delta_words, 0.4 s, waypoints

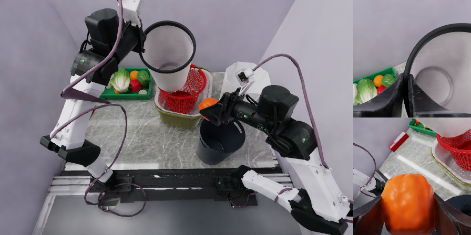R 116 440 302, -73 25 63, 66 45 59, 65. L -112 336 534, 33 9 94, 94 8 -34, 9. Camera 864, 2 86 51, 100 -2 0

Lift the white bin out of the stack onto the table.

R right 0 close 40 L left 6 up 54 near 51 tipaway 18 ccw 1 tipleft 8 close 9
